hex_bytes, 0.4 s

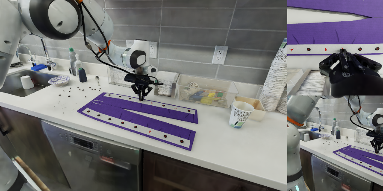R -7 457 787, 1 100 0, -93 1 38, 13. Camera 481, 1 49 87, 100 -1 0

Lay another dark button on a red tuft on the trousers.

800800800800800800FFF
